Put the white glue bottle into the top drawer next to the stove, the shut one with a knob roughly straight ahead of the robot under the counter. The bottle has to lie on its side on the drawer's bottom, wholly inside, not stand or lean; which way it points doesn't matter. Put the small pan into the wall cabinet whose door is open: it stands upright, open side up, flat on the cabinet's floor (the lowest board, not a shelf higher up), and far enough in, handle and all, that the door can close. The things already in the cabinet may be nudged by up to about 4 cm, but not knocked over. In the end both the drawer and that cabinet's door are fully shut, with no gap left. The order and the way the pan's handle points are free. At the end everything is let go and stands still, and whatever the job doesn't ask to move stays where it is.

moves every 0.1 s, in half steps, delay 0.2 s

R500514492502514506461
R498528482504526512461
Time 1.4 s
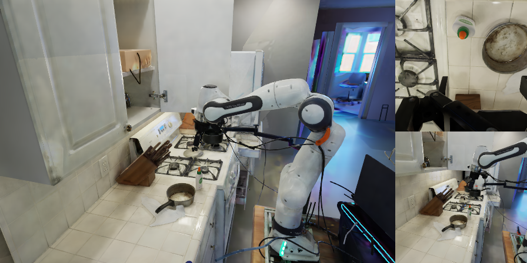C521 R499632525483598513476509403087e611556451

R498544470508544520463
R501554462512554524473
R509558458514560528483
R515556458516562528492
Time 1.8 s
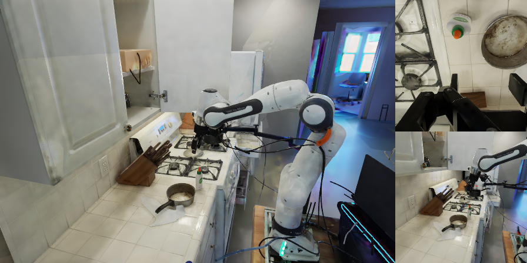C521 R497638522479596518459508409056e612556449

R517554460516562528500
R517550464516560528500
R515548468514558528500
R516546472514556528500
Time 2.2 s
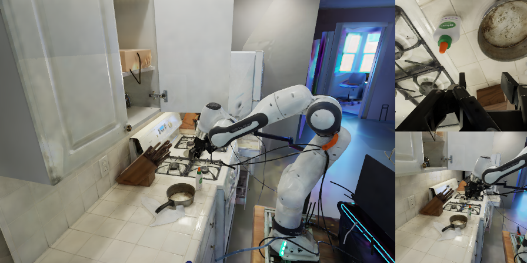C521 R496648515475592531432506427048e614557442

R516542474514554526500
R514542476514552526500
R512540478514552526500
R512538478512552524500
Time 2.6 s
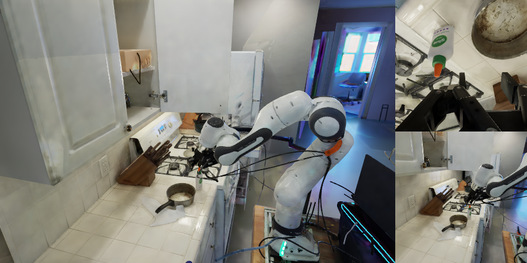C521 R496656509474586543415500448048e611558434

R512538480512552524500
R510538482514552524500
R508538482514552526500
R508540482516552526500
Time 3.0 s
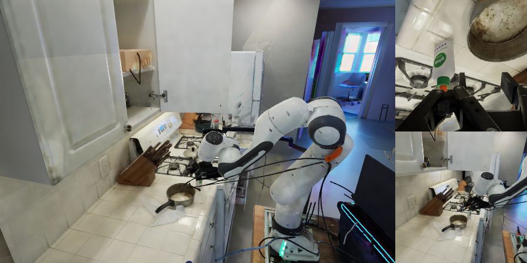C521 R496664504478582553404492472048e606559426

R506540482516554526500
R506542482516556526500
R506536486516550522500
R506526492516546518500
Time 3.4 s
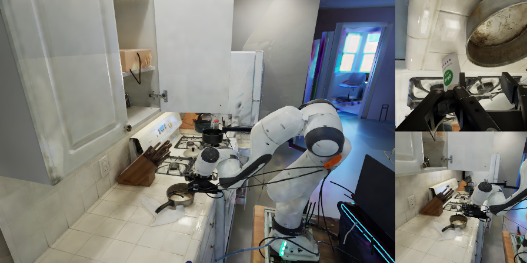C521 R496672498484577562402481498048e599562418

R500508504512530512500
R496494510510518508500
R496488514506512504500
R496486514506508502500
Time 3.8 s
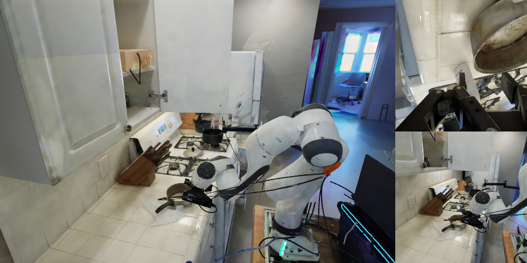C521 R497677495489573567404474512048e594565413

R496488512504506500500
R496488510504504500500
R496490508
R498494506
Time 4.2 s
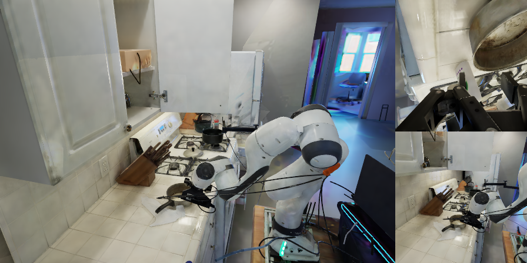C521 R497676496490572568405473514048e593565412

R500496504
hold
hold
hold
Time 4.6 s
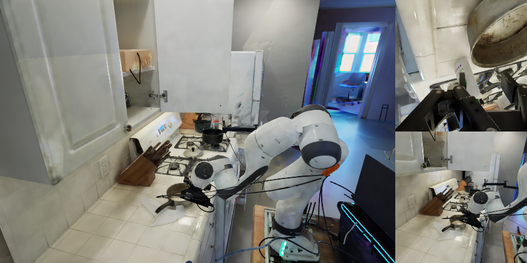C521 R497675497490572569405473515048e592566412

hold
R500524510
R498544522
R495568534
R489582538
R487580532
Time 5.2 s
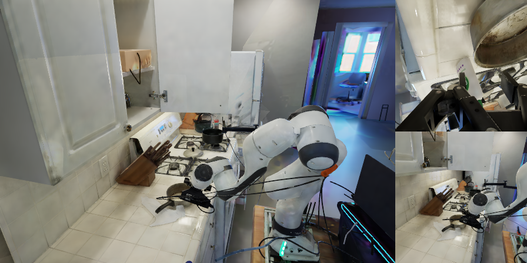C521 R498680500492570571405474515048e587567411

R484572524496498504500
R482558514
R482546510
R484528504500496504500
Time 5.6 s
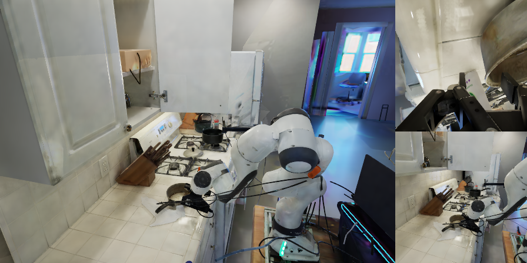C521 R498692505493572570405474517048e575570412

R486512502500496504500
R486502500500494504460
R486500498500494504460
R488500496498494504460
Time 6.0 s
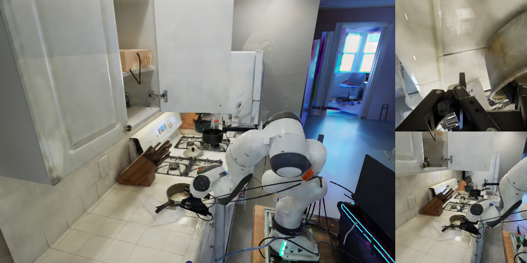C521 R497695506493571570405474517045e570572411

R490500496498496504464
R492500498498496504474
R496500500500498502483
R500500500500500502492
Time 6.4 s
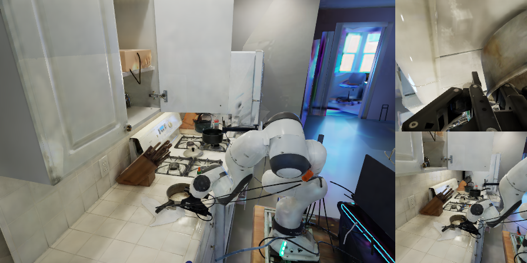C521 R496695505491571570405473515008e570573411

R502502500500500500495
R502502500500500500495
R504502500500500500495
hold
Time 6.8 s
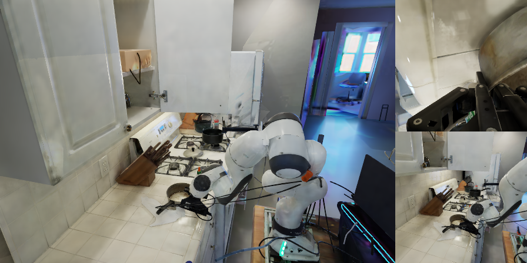C521 R496695505490571570405473515005e570573411

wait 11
R506474498
R508448498
R508406496
R502372492
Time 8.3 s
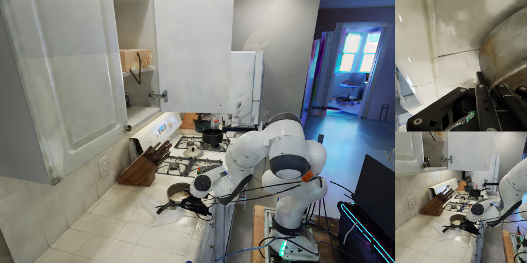C521 R497694506490571570405472515006e574572410

R502348488
R506340484492498496495
R508332492492488496495
R508324502494480496495
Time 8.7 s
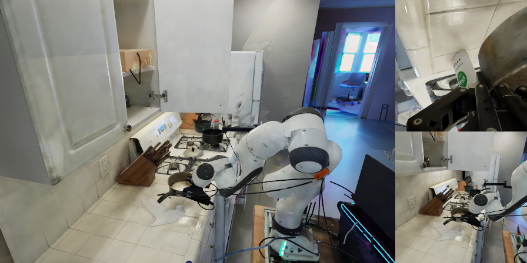C521 R498672506489569572406470514006e590567411

R508312516496470496495
R508304526500462496495
R504300530500458496495
R500300530500456496495
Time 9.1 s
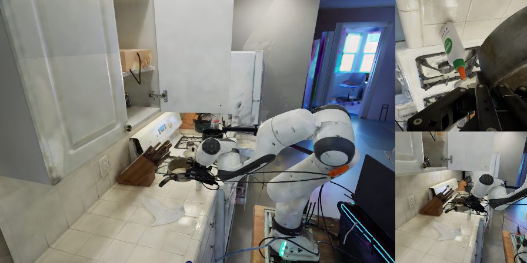C521 R499648509480571568404471503006e610565413

R489300532500458496495
R477304534498460494495
R461308537498464494495
R449312541496466494495
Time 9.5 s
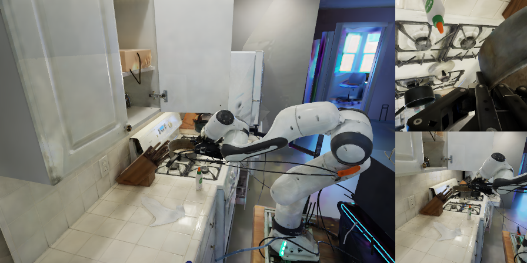C521 R499619514466569564406470483006e623566417

R433318543496470494495
R419324549494472492495
R411334549494476492495
R407344552492476492495
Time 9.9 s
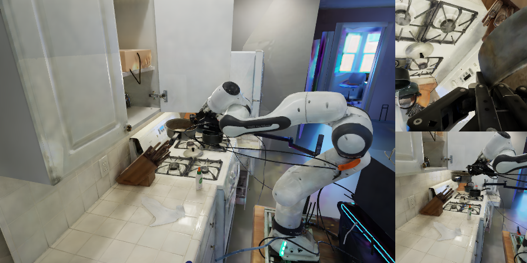C521 R494592520458568560410471469006e625563424

R417374543492480492495
R429400535492482492495
R448438523494488492495
R462462511494490494495
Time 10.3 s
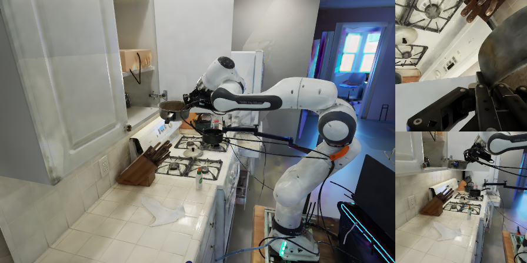C521 R485573526454569556412471462006e618559433

R474478502494492494495
R482484500494492496495
R488486498494492496495
R490486498494494496495
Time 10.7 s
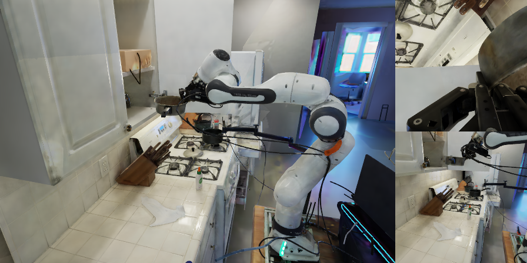C521 R482570528454569555412472461006e614558437

R490486500496494496495
R490486500
R492490502
R496496502
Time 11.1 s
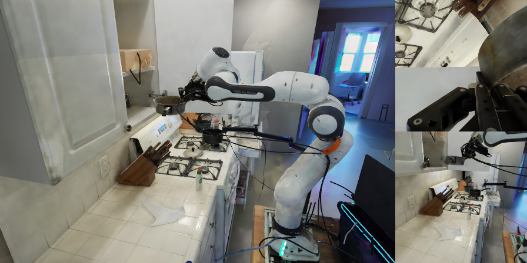C521 R481569527454571552413473459006e613557438

hold
hold
R504500498
R504500498
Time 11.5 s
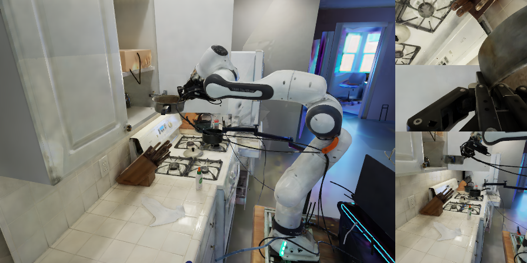C521 R480568528453572552413473459006e612557439

R504500498
R504500498
R504500498
R504500498
R504500498
R504500498
R504500498
R504502498
R502502498
R502504498
R502504500
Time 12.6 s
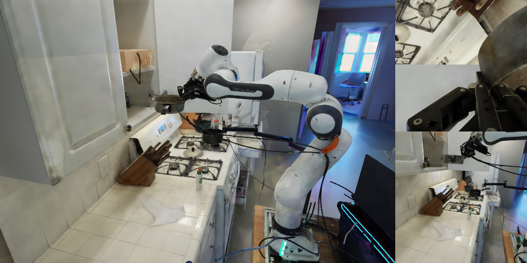C521 R480568528453572552413473459006e611557440

R502504500
R476506508
R450508517
R403510534500502502495
R359508552
R323504569502506504495
R303504583502506504495
R311502585502508504495
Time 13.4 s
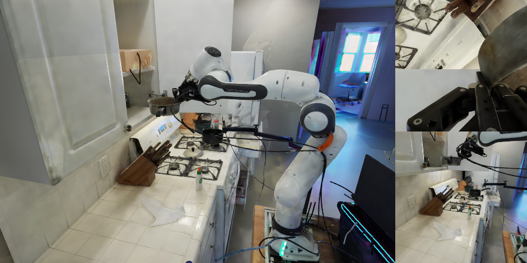C521 R469571529454573551413474458006e602556445

R327498583500508506495
R357494574500508506495
R381490564500510504495
R403490554500510504495
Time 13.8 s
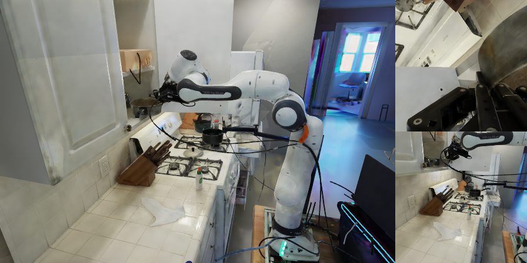C521 R446574538454572552413474459006e583558458

R415492543500508504495
R439502531500508504495
R458510523500506504495
R476514516502506504495
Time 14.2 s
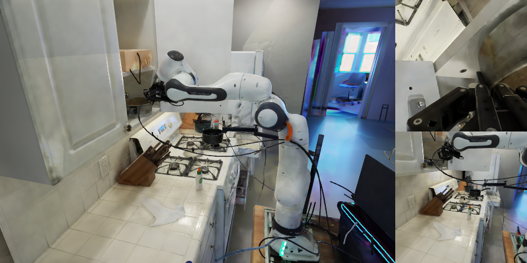C521 R435575544455572552412474460006e572563465

R486516512502506504495
R488508510502506504495
R488506508502504504495
R488506508502504504525
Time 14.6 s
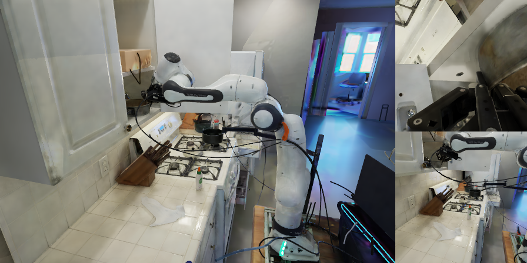C521 R434577544455573552412474461006e570564467

R488506508502504504525
R488508508502504504524
R488508508502504502515
R490510508502502502506
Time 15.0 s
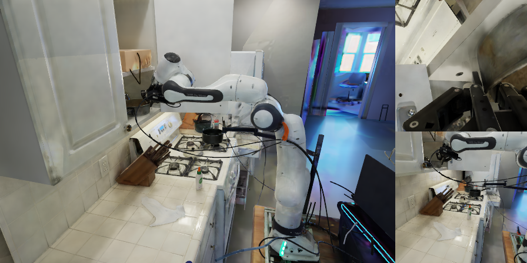C521 R434576545455572552412473462024e570564467

R490510506
R492508504
R496506502
hold
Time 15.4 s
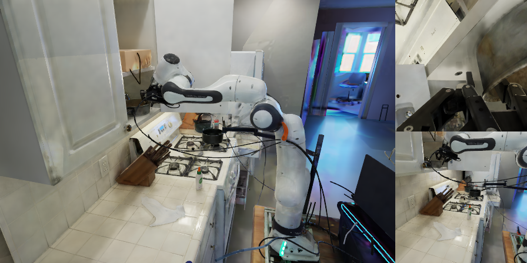C521 R432577545455572553412472462031e569564467

hold
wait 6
R516482488
R528464476
R561444459
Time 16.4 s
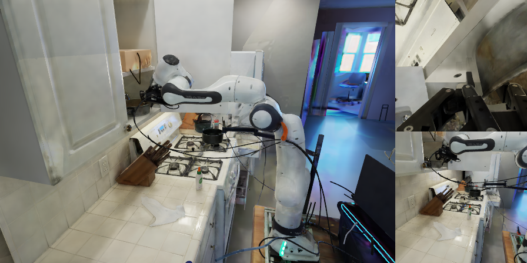C521 R432578545455571554412472462031e570564467

R591434444
R633436432
R665442423496498492500
R687460431500486488469
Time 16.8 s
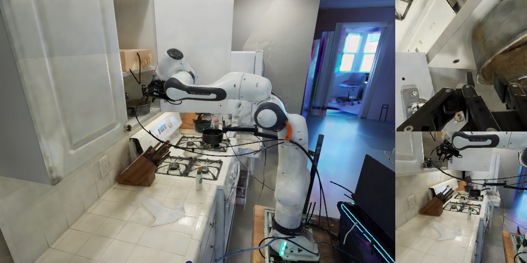C521 R439566540453569555412470462031e577561462

R699476439502474484469
R693502457504460480472
R682520469506450480482
R668534475508442480491
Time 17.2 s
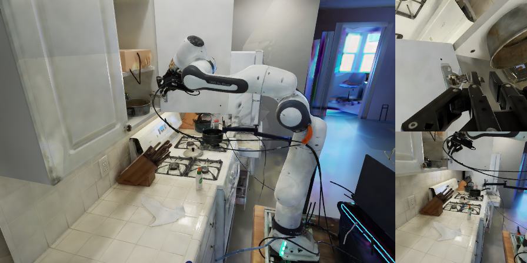C521 R462556532451570552415475454009e595557451

R654538477508436480500
R648536476510432482500
R648534472508428482500
R656534469508424480500
